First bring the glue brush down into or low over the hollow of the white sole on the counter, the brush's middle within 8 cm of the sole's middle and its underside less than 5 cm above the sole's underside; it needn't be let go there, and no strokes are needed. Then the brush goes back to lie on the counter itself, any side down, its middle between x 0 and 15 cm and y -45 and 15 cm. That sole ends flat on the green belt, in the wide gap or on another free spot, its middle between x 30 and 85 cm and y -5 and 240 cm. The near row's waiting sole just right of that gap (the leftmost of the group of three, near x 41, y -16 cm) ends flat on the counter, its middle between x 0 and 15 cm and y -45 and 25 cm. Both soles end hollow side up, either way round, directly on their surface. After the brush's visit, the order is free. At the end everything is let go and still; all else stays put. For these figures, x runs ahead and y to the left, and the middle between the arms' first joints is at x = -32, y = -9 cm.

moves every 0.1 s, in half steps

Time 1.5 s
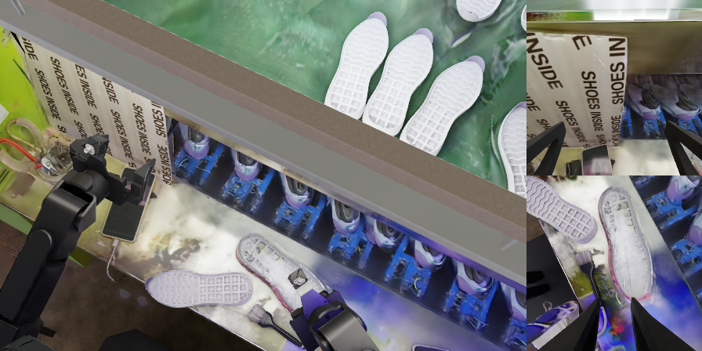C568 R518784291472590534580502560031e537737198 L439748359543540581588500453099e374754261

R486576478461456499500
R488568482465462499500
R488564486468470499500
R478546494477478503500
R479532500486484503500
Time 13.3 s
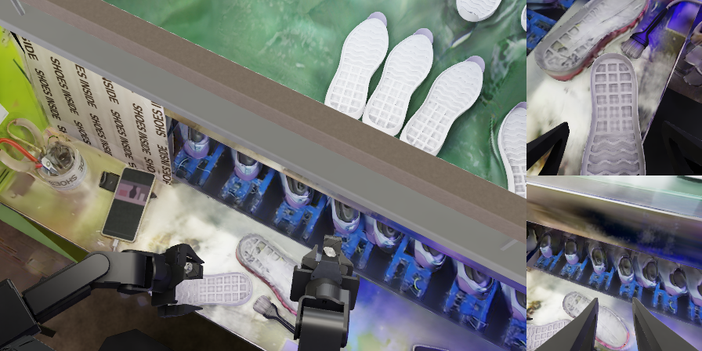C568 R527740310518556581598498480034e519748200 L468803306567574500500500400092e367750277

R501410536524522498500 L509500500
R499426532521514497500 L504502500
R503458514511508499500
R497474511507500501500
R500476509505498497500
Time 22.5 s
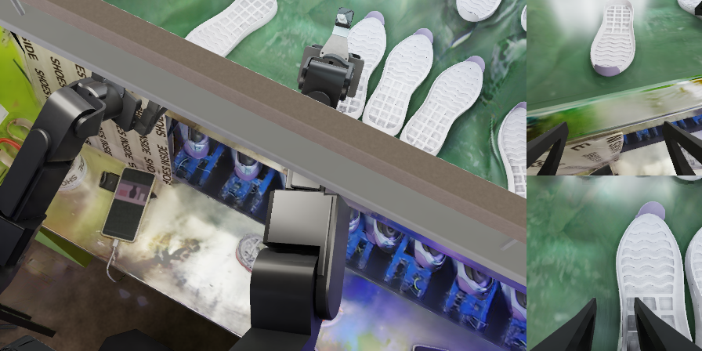C568 R533729394521570568595500470038e519699284 L450725378555556562575499434094e374740305

L443482449513496491500
L459484466511498494500
L478486485505498497500
Re507492501 L486488496
Re507492501 L495488503
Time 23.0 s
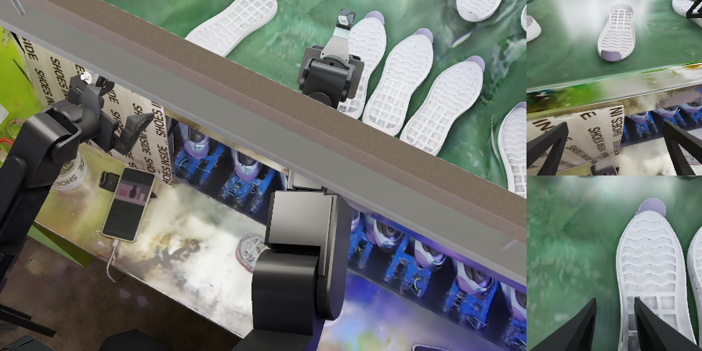C568 R533730394520571568595502470038e520699284 L443724372556551565576499435094e367743296

R504496500 L495490503
R503494501 L495490503
R500494500 L495490503
R500496500 L495492503
L496494505
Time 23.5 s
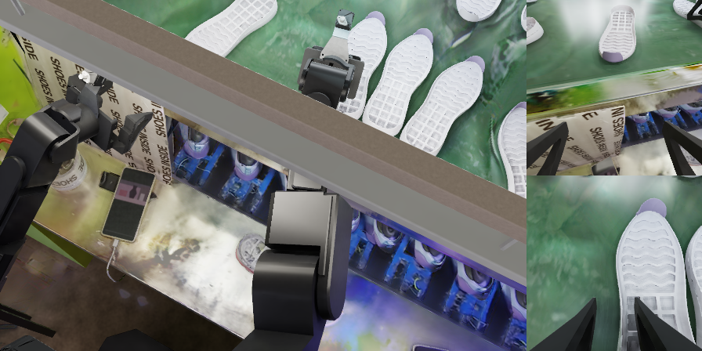C568 R534730394521571568595500470038e520699284 L443724372556550566576500436094e367743296

L499496503
hold
hold
hold
R500498500500500500462
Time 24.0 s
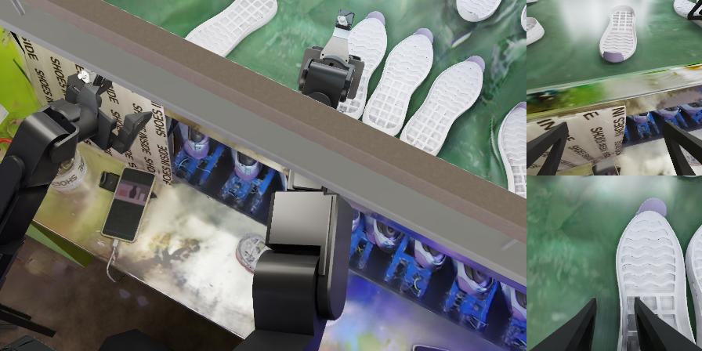C568 R534730393521571567595500469031e520699283 L443724372556550566576500436094e366743296

R500498500500500500462
R495500503500498500476
R489500504500498500495
R490500503
R490500503
R495500503
R493478499
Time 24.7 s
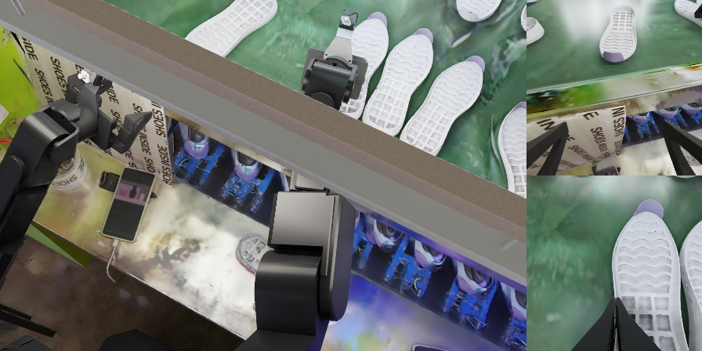C568 R535729393522571567595500469002e521699283 L443724372556550566576500436094e366743296

R491456496
R478442494
R467432493508498498498
R477452496509498495499
R492484498505498497499
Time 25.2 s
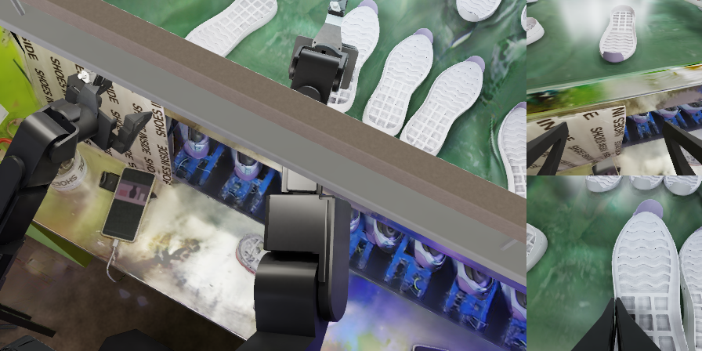C568 R529719392521571567595501470002e521699283 L443724372556550566576500436094e366743296

R504504495
R506504494
R507502496
R507502496
R507500496
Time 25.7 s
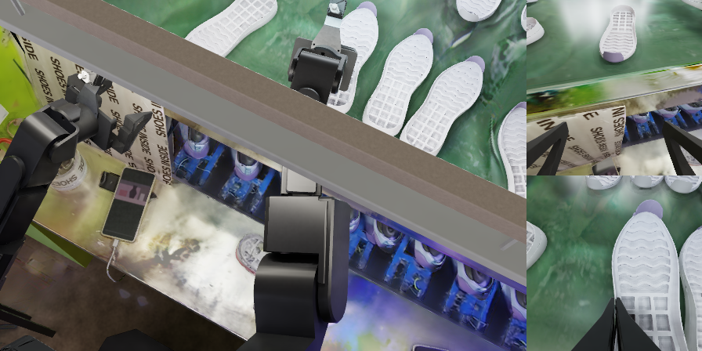C568 R529720391521571567595501470002e521700283 L443724372556550566576500436094e366743296

R508498498
R504498500
hold
hold
R491498480502500499499
R480496459504498498499
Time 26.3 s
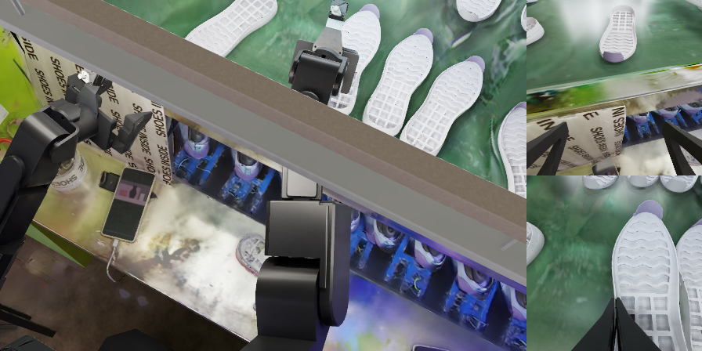C568 R529719389522571567595500469002e521704280 L443724372556550566576500436094e366743296

R461494428510496497499
R447488406514496497499
R427480392520490496499
R422474386520488496499
R422476381520486496499e511574412
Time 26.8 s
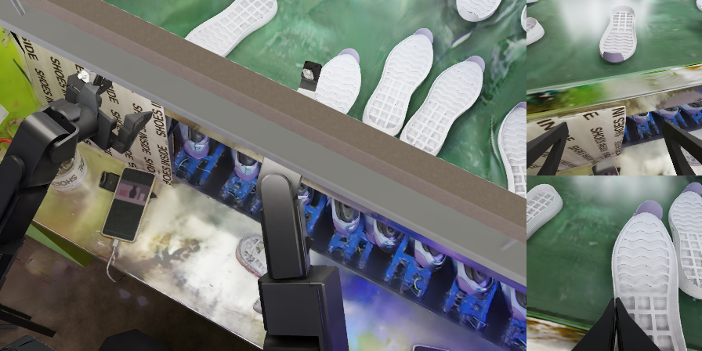C568 R517720363522564574596501471002e524726261 L443724372556550566576500436094e366743296

R425482379521484497499e509566408
R430492376519482497499
R429502374517480498499
R426510376515478499499
R426514376515480499499
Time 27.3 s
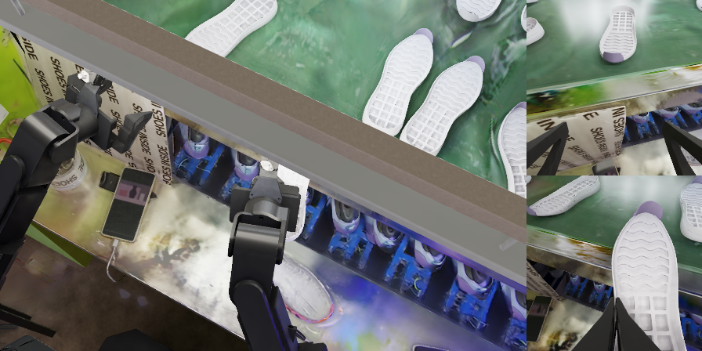C568 R502721333512553584599501485002e524740237 L443724372556550566576500436094e366742296

R419538394509482500499
R410562410503480501499
R410592449496484500499
R415610473489490501499
R420624503483494502499
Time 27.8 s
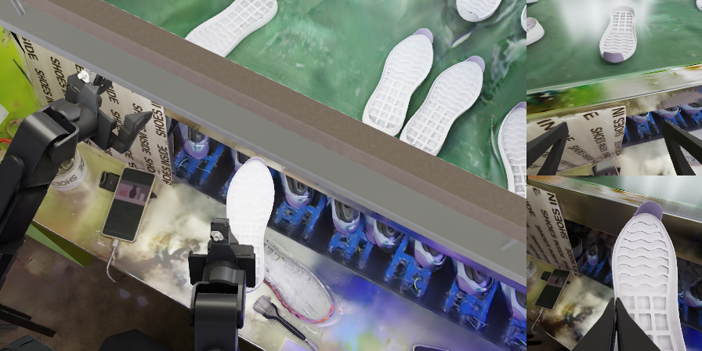C568 R484739317504552585600499497002e517749218 L443724372556550566576500436094e366742296

R419636519480496502499
R413634525481496503499e419528506
R414636522480496504499e418524508
R415640519477496503499
R416638521479496503499
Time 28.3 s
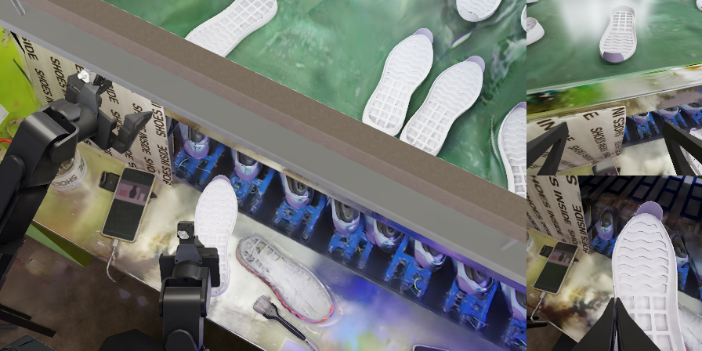C568 R467769322501562578600499500002e502754218 L443724372556550566576500436094e366742296

R417638520480496502499
R419644514481496503499
R430646509483496502499
R442642507485498501499
R456618503488500502499
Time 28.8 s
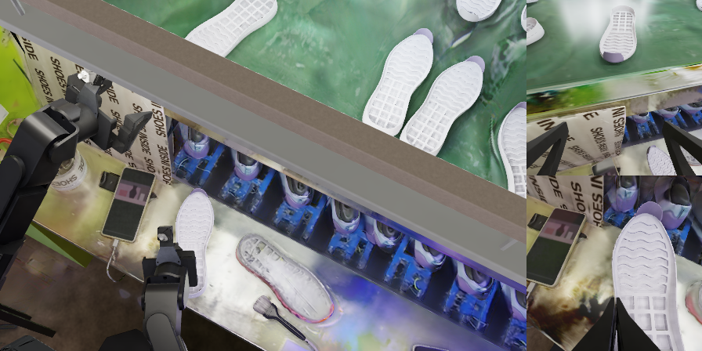C568 R454799326499568573600498502002e491755224 L443724372556550566576500436094e366742296

R469592501489500501499
R480560504495500503499
R483542507
R488518511e496494527
R487502514e500494525
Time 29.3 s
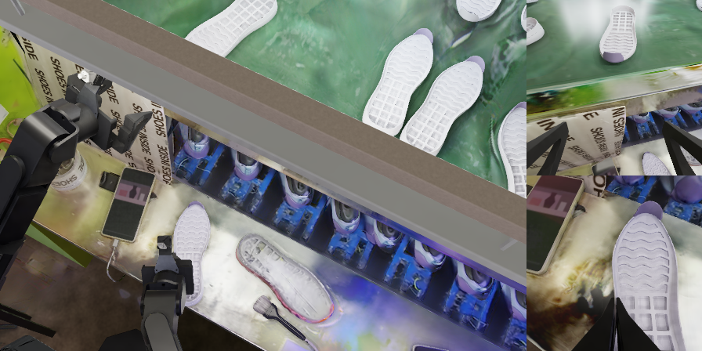C568 R451811325499570571600500501002e487755227 L443724372556550566576500436094e366742296

R492500514
R497500511
R497500511
R497500511
R495500507
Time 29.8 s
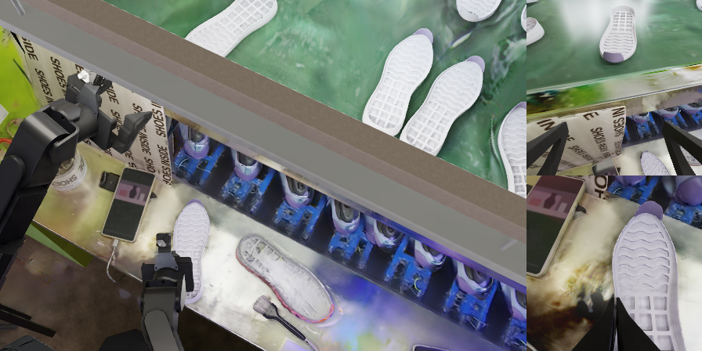C568 R451812326499570571600499502002e488754229 L443724372556550566576500436094e366742296

R493498504
R494498501
R494498501
R494498501
R496498500
R496498500
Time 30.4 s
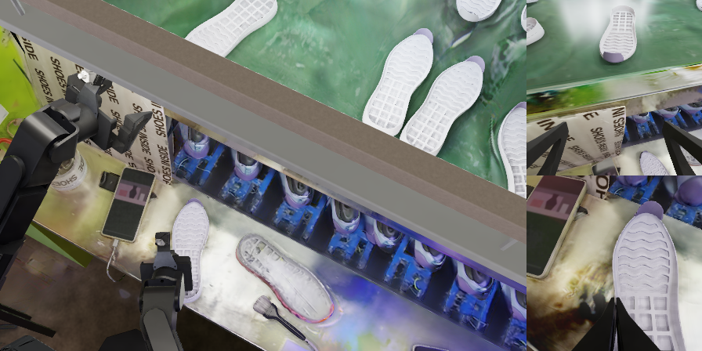C568 R451812326499571571600500502002e487754229 L443724372556550566576500436094e366742296

hold
hold
R500500500500500500525
R500500500500500500525
R500498500500500500518
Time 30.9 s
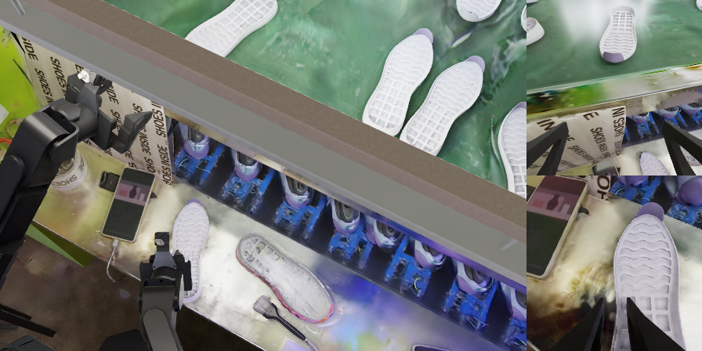C568 R450811327498570571600500502024e487754230 L443724372556550566576500436094e366742296

hold
hold
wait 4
R503478496
R503454494
R509408491504500500508
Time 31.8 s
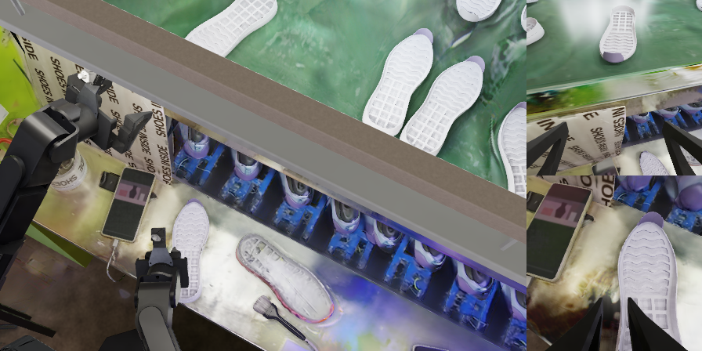C568 R449805327498572569600501502026e488754229 L443724372556550566576500436094e366742296

R523386479504500500508
R536380467504500500510
R540382460504500500506
R530404468505498502506
R524428473505498502500
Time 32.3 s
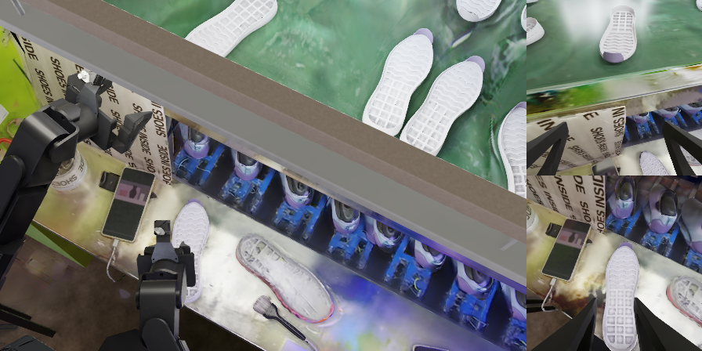C568 R456779322498571570600501502038e497754224 L443724372556550566576500436094e366742296

R517468481
R512490489
R509506491
R510508490
R510506490
R509506491
